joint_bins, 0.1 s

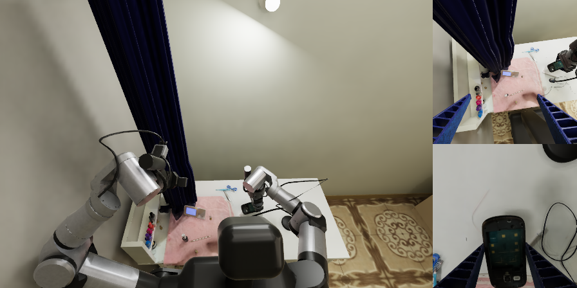R joints -69 -37 50 -73 -61 96 35, 448 -176 66, 3 -17 -99, -99 -17 0, 62. L joints 18 128 84 -104 119 96 47, 340 217 528, 56 -10 -82, -17 -99 0, 103. Camera -96 56 1184, 68 -2 -73, -5 -100 -1

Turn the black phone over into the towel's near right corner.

128 128 128 128 128 128 128 111 128 128 128 128 128 128 128 255
